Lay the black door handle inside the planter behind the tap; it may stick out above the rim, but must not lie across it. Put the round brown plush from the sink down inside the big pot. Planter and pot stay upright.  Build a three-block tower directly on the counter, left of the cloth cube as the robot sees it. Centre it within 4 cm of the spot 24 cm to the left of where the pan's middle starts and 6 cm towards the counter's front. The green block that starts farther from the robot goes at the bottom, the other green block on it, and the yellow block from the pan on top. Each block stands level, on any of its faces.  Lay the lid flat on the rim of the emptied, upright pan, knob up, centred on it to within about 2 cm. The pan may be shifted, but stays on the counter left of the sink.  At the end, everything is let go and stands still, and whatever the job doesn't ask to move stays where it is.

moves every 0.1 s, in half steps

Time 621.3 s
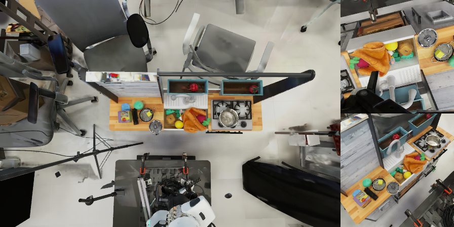C585 R506667199496598519403492521089e485605069

R487520512502498500460
R474540521502496498460
R459560533504494498460
R450572542504494498460
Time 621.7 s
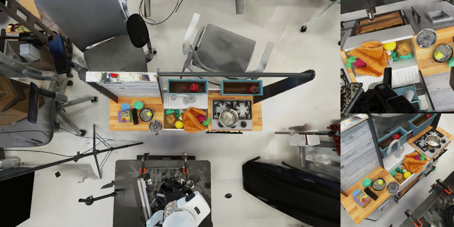C585 R503672202497598519402493518060e486604070

R445578545506494497461
R458558535504498500472
R460556535504498500482
R458558537506498499493
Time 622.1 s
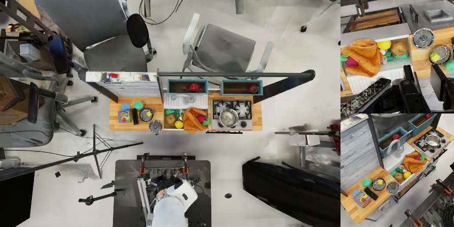C585 R497681206498598520401494515026e487601074

R451566544506496499500
R458556535
R456558535504498500500
R454560539504496500500
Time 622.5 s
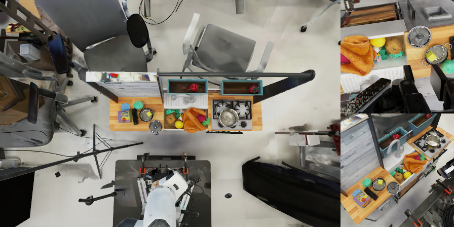C585 R491691211498597523401496512026e489597081

R449568544504496500500
R458556535
R456560537504498500500
R454562539504496500500
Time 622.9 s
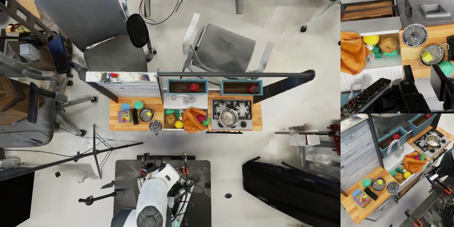C585 R486698216499597524400497509026e489593089

R448570542506496499500
R458558533
R456562535502498500500
R454564539504496500500
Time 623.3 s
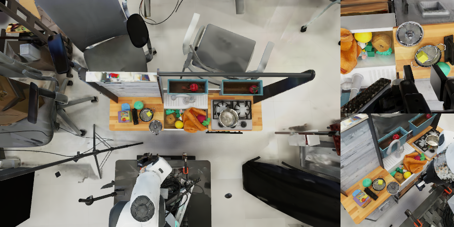C585 R479709221499596527400498506026e488589102

R449570546504496500500
R460558539
R461560543502496498500
R462562551504496498500
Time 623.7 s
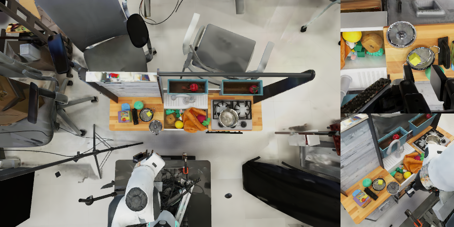C585 R472718224499596528400498503026e487588115

R458568557506496497500
R466556550
R464562551502496500500
R460564555504496500500
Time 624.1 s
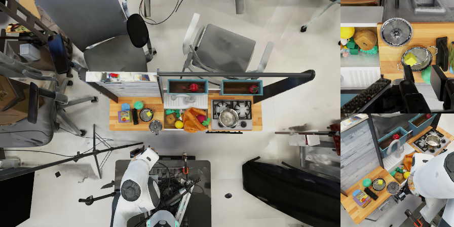C585 R467727229501596530400501500026e486588130

R452570558504496500500
R460558551e540530622
R454564554504498504500e539540628
R448570558504496504500
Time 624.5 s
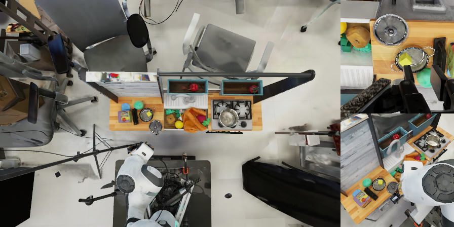C585 R462735233502595531400503497026e490592145

R447576562504496504500
R458564555
R458566555504498500500
R458568557506496497500
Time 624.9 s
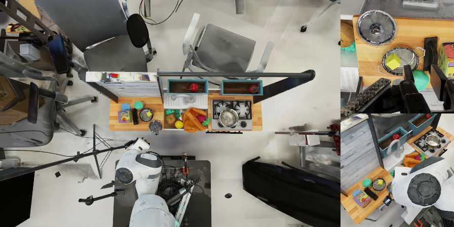C585 R455745238499595532400501494026e492598160

R455574560506496495500
R464560552506498495500
R464564554506496495500
R462566557506496495500
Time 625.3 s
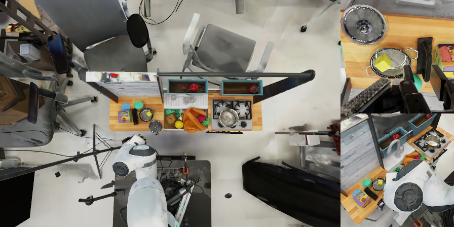C585 R449754243499594534400503491026e490606170

R459574561507496495500
R466560552506496495500
R466560550506496497500
R469556548508496497500
